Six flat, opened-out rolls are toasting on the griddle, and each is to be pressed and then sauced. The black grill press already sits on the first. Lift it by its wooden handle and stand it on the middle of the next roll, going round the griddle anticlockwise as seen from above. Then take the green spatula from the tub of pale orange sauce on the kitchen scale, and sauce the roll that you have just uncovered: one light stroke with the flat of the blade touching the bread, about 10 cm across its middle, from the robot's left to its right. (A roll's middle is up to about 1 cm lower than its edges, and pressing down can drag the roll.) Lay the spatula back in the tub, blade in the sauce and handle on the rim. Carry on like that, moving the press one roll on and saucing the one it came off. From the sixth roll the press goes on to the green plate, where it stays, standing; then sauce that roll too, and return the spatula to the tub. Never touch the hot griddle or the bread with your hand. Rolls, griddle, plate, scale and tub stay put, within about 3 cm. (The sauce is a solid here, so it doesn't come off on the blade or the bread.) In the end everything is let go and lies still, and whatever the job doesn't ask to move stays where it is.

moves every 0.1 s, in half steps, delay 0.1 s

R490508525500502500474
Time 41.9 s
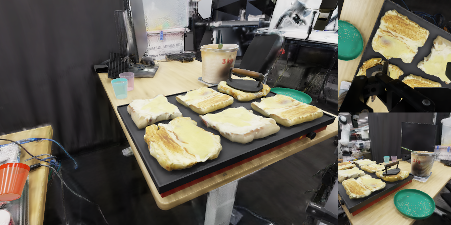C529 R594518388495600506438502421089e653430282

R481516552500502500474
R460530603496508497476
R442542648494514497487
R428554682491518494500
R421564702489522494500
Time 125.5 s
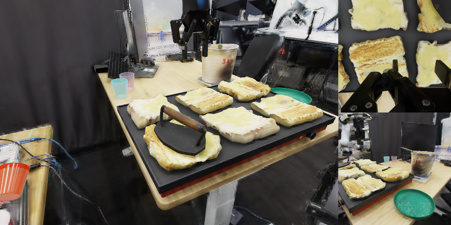C529 R512537389501600495410499456062e600432320

R465548340510448504500
R467548352510452504500
R469548363510458504500
R479540395510470504500
R489532423508480501500
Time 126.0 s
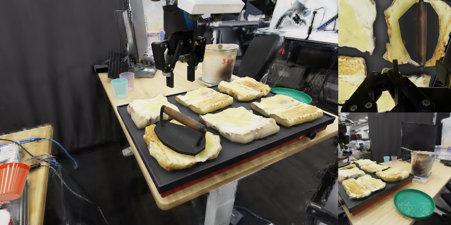C529 R502545360501600496423498436062e600431314

R502520462508488501500
R508512487508492501500
R512508500508494503500
R512508502508496503500
R514508502508496501500
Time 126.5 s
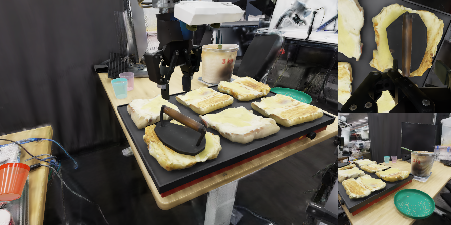C529 R500547354501600497425499434062e600431313

R514508502508496501500
R512504500506496501500
R509500495
R505498495
R503496496
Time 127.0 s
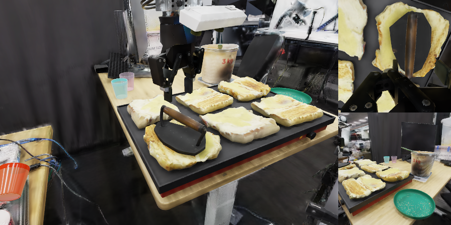C529 R502548355501600500427500432062e601430312

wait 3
R498502502
R498502502
R498502502
R498502502
R498502502
R498502502
R498502502
R498502502
R498502502
R498502502
R498502502
R498502502
hold
hold
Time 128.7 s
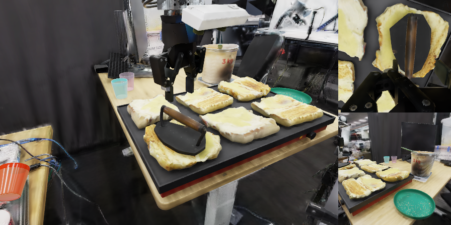C529 R502548354500600500427500432062e602430312

hold
R496500501
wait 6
R504516499
R506536499
R506562499
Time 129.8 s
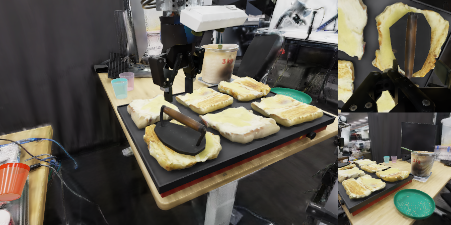C529 R502549355501600500427501432062e600431312

R508584499
R509586497
R507578495
R505562495
R503550492
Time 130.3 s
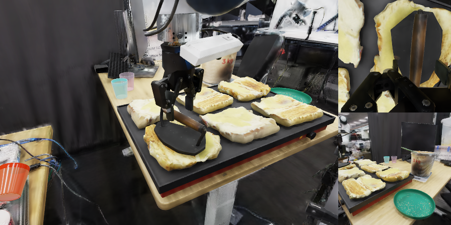C529 R503563356502600502427503432062e594433314

R502530490495502505460
R502514488495502505460
R502504488495500505460
R502498488497500506460
R504496489497500506461
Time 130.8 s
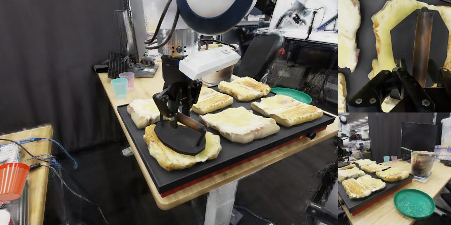C529 R502566356502600502426503433029e592435314

R504496489495500505471
R508496489495500503479
R508494489495500503479
R510472491495500503479
R512452492
R545430510498504502490
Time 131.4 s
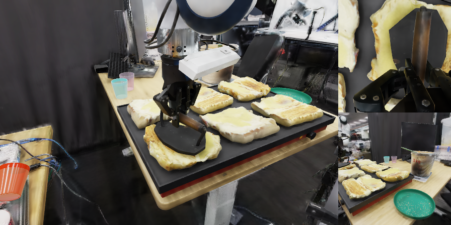C529 R502566356501600501426502433022e593434314

R580410528498506500490
R619404549499512496490
R647402564499514494490
R664414571501514492490
R668426572501514492490
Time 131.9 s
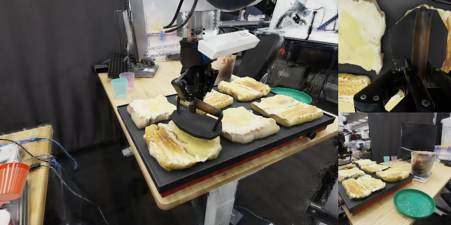C529 R518558365504600500420503440022e603430314

R663446565503514492490
R654462561503512492490
R618484543503508494490
R583502526
R545510512
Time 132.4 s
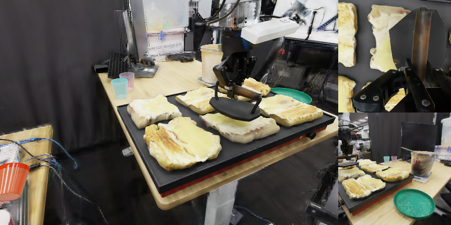C529 R542557376510600499415508448022e615426314

R517514507
R505516509504496503490
R498520514504496503490
R495522515504496503490
R493522515504496503490
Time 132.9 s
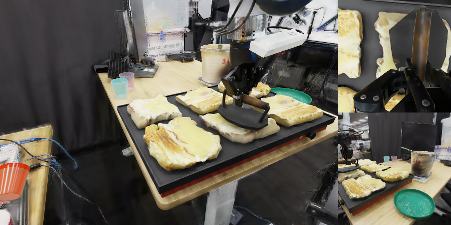C529 R547564375511599499415509449022e614427315

R499510508
R506500503
R506498501
R506498501
R508498501
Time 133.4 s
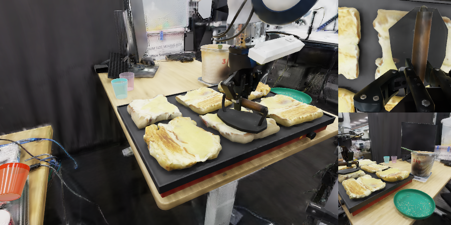C529 R547566376510599500415509448022e612427316

R508496499
R508496499
R508496499
R508496499
R508496499
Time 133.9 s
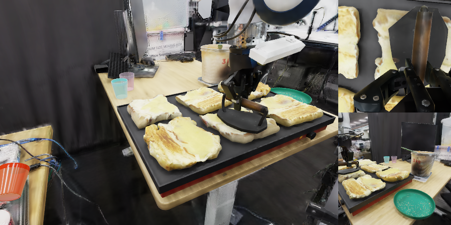C529 R547566375509600500415508448022e613427316

R508498501
R508498501
R508498501
R506498501
R504498501
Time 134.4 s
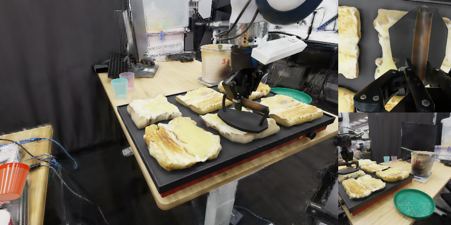C529 R547566375509600500415507447022e614427316

R504498503
hold
hold
R502498502500500498540
R502496502500500498540
R502496502500500498540
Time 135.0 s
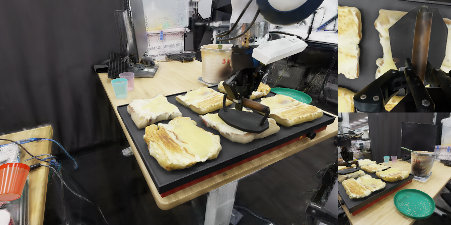C529 R548566376509600501416508447031e614427315

R496498499500502500531
R493476495500500500522
R493454495498500500512
R492420521500502500500
R490394547502506502500
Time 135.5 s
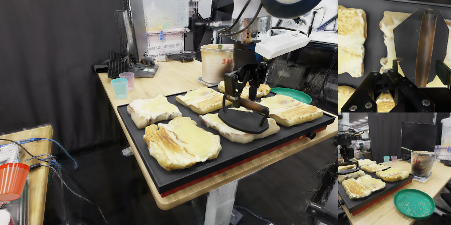C529 R549561376510600500416508447062e617426314

R492388592506518503500
R497396625509528506500
R496414652513538504500
R495430661513542504500
R489446669514544502500
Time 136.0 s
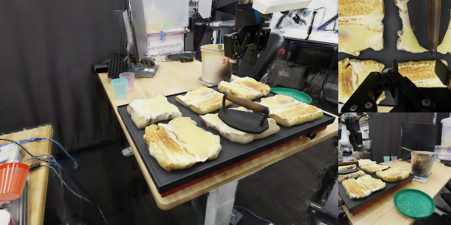C529 R551539397505600505408506462062e622426315

R484458674514544502500
R479470679512544502500
R475476682512544502500
R471482684510544504500
R466486685509544506500
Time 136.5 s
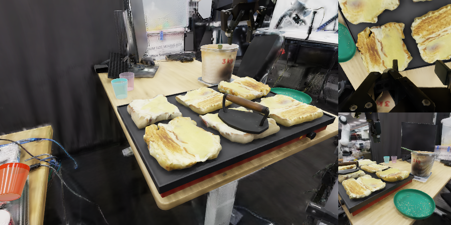C529 R555528429504599514401506489062e614429323

R464496689509544506500
R463502691511544506500
R460518684509542506500
R458530675509538506500
R456548637505526505500
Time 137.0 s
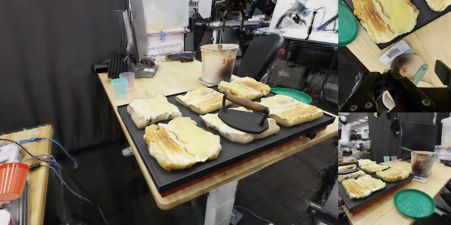C529 R557524460505598521401501516062e602437337

R454562600502514502500
R453554559500506502500
R454540533
R454524519
R456516509499502506500
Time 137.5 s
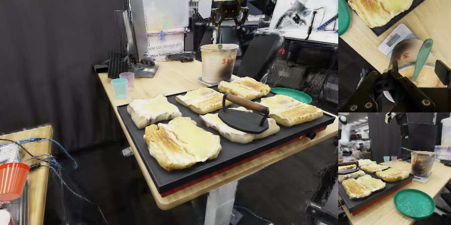C529 R556530472507597523402502522062e595446346

R460516507497502506500
R461518505497500506500
R467520504
R477516504
R487510504
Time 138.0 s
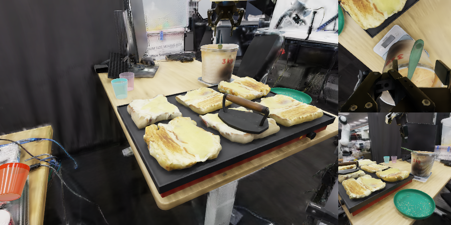C529 R551532472505598521402500522062e594448348

R496502501
hold
R502494498
R505496497
R505496497
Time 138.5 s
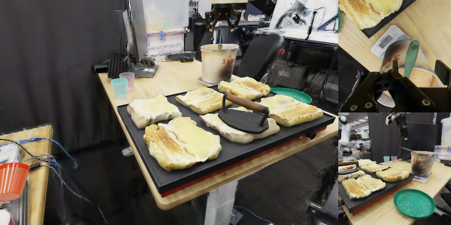C529 R550532473505597522402500522062e593450349

R503498496
R501498494
R501498494
R501498494
R501498494
R501498494
R501498494
R501500496
R501502496
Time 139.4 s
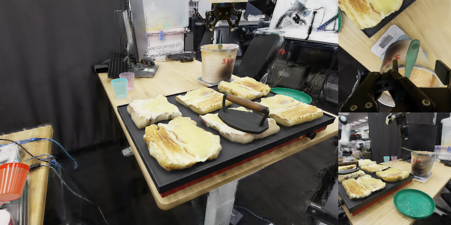C529 R551532473505598522402500522062e593449348

R503502496
R503502496
hold
hold
hold
hold
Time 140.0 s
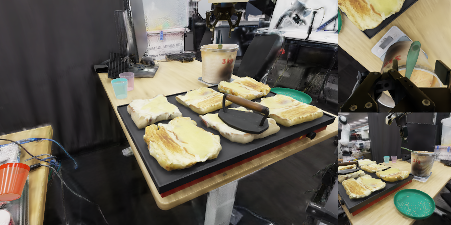C529 R551532472505598521402500522062e593449348

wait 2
R500522510502504500500
R503544519502506500500
R504562525502508500500
R501574533504508501500
R498576536504506501493
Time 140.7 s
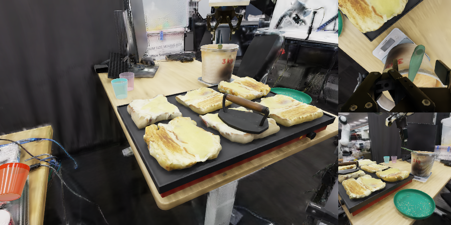C529 R552537472506598520403501523062e593450349

R496572536506506501493
R495550532506506501489
R493530527506504503494
R492514523504504503489
R490508521504504503494
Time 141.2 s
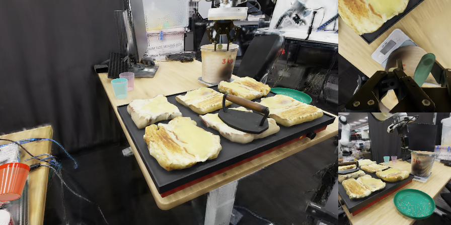C529 R553546474506598520403502523048e591454352

R491506519504504503489
R491506519504504503494
R493506519504504503485
R493508517504504501490
R496506513502502500485
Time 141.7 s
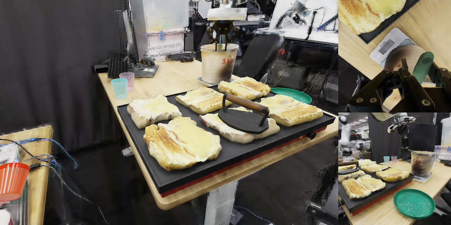C529 R552546475505598521403500524032e591454352

R497504508502502500493
R497500504500500500494
hold
hold
hold
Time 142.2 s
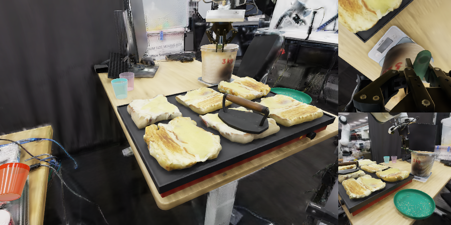C529 R552547477506597522403500525022e591455353

hold
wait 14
R502474498504500499500
R502450500511500498500
R502410498517500495500
R505382497522500492500
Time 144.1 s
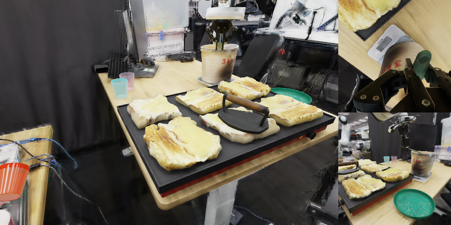C529 R551542478505597524403499524022e591453351

R500382455518502491500
R496396414511502494500
R490430366505492493500
R489456338504480490500
R490484322504472489500
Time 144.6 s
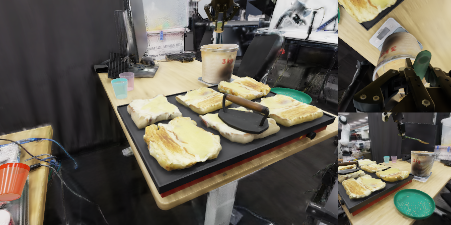C529 R547522466507595531402501519022e596442339

R489500315504468490500
R489512315505464493500
R488520319507462495500
R484526321507460497500
R482530320507460497500
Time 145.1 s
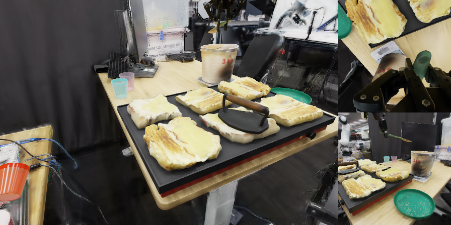C529 R542521434508594532401510496022e609430323

R480534322507460497500
R478538324506460499500
R477542328506460499500
R476544332506460499500
R478546334506460499500
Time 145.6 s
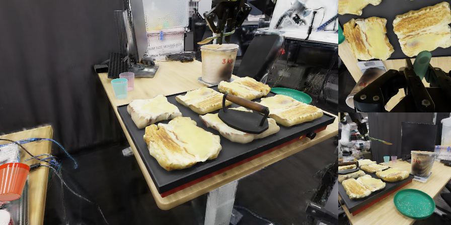C529 R536527402505594534406516471022e623425312

R475548335506460499500
R475550337506460499500
R475552339504460499500
R474554343504460499500
R474556345504460499500
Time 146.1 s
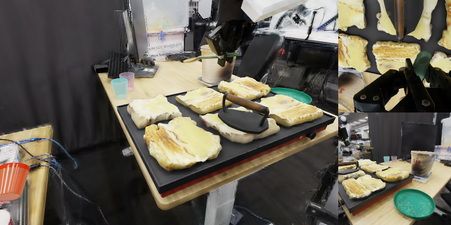C529 R531535371501593536418521447022e630424307

R473558347504460499500
R472560345504460499500
R471562347504460499500
R471564347502460498500
R470566355502464500500
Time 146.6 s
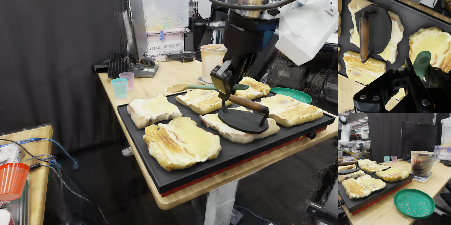C529 R526545342497593537435526428022e630424304

R469568363502470500500
R470562389502480502500
R474554414499490504500
R478540450499496504500
R482528477
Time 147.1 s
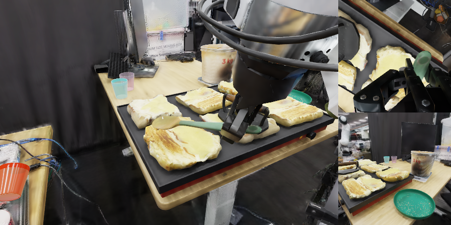C529 R524553321494593537446528421022e626424302

R481518491
R481514495499500506500
R481514495499500506500
R483514495499500506500
R486514498
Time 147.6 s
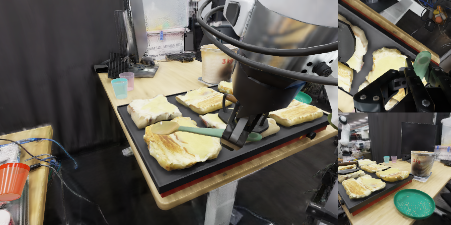C529 R523553320493593536446527421022e624424302

R490510498
R494506499
hold
hold
hold
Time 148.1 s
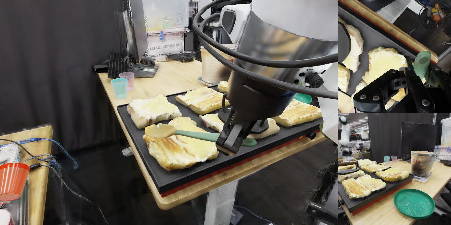C529 R521555320492593536445526421022e622425302

hold
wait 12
R506528503
R510558504499500496500
R513572504495502493500
R515578507493502491500
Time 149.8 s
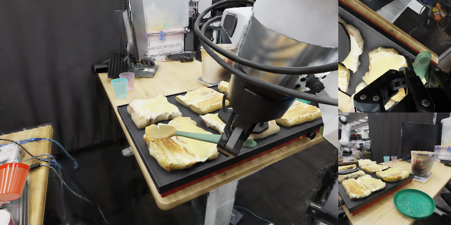C529 R523559320493593536446527421022e620425302

R518560511491504490500
R524540516490504488500
R535524520488506486500
R549518523485506481500
R561514525483508479500
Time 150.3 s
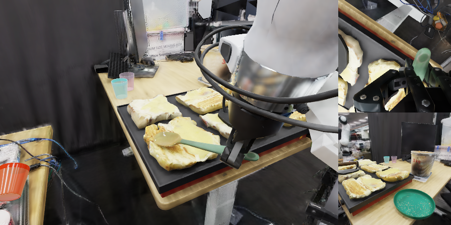C529 R526565322499595532445527421022e616425303

R571510526484508477500
R573506527485506479500
R573502525487504482500
R574500521488504486500
R574500519490504488500
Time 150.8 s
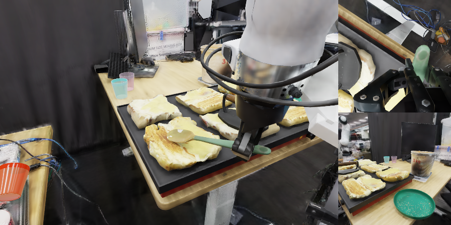C529 R536566328510596526445527421022e619425304

R570498516491502490500
R566498515493502493500
R557496512493502493500
R549498508493502493500
R539466509495502495500
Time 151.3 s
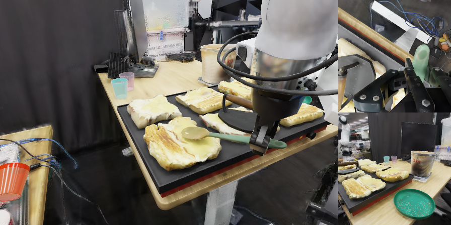C529 R544566332513596524445527421022e625424304

R531438509495502495500
R524410547494504497479
R520392583494506499479
R516392622493520503479
R514400642491532505490
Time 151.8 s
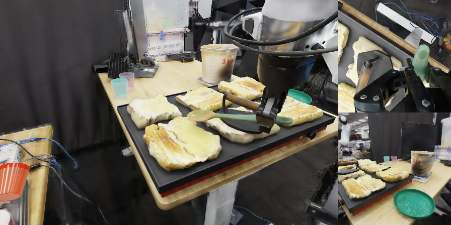C529 R547555340513596524443528422021e634424304

R512416652491538507490
R510426654491542507490
R506436655491544507490
R504444657489544504490
R499452662489544504490
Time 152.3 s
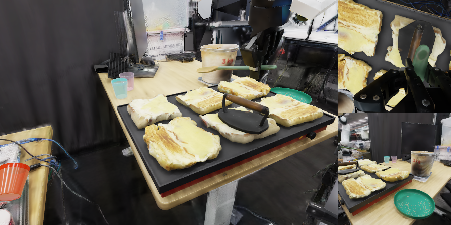C529 R550538370511597520423521439021e639425305

R494458665489544504490
R491464671489544504490
R489468673489544504490
R486472676489542504490
R484476678489542504490
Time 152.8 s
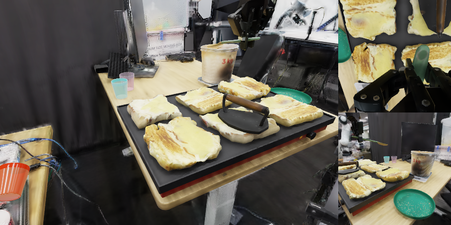C529 R553527404508599514406512467021e627425313

R483480680489542504490
R481484683489542504490
R480492685489542504490
R478496689489540506490
R475508691489540506490
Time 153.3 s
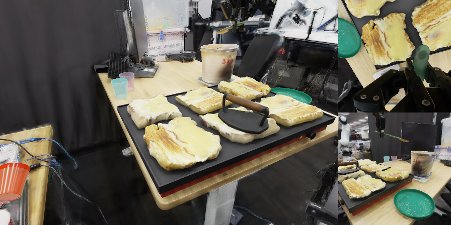C529 R555520437505599509400505496021e609432328

R475518693489540506490
R474544688491538507490
R471566684490536509490
R468604639487524506490
R463630595481514507490
